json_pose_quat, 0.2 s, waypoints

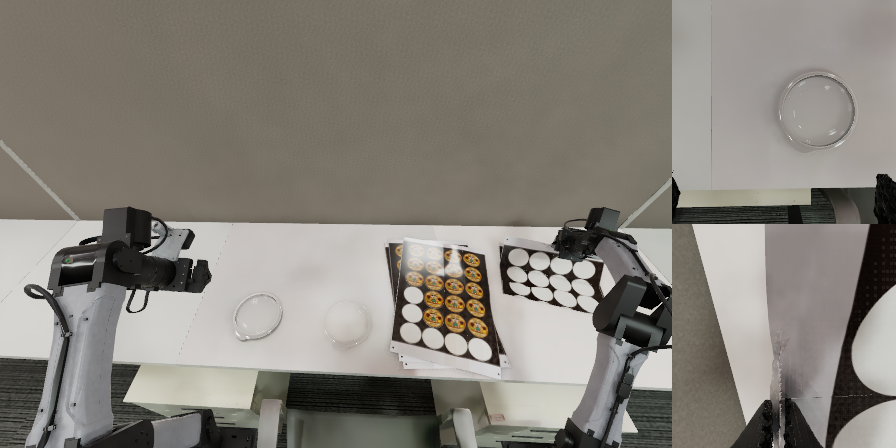R 582 -640 91, 60 -13 -79, -77 18 -61, 8. L 275 440 324, 48 -1 -88, -3 -100 0, 94. Camera -55 75 856, 69 5 -73, 4 -100 -2
{"right": {"position": [0.582, -0.640, 0.091], "rotation": [0.207, -0.590, 0.739, -0.250], "gripper": 0.008}, "left": {"position": [0.275, 0.440, 0.324], "rotation": [0.002, 0.969, -0.015, 0.247], "gripper": 0.094}}

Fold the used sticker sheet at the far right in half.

{"right": {"position": [0.580, -0.641, 0.091], "rotation": [0.205, -0.590, 0.740, -0.250], "gripper": 0.000}}
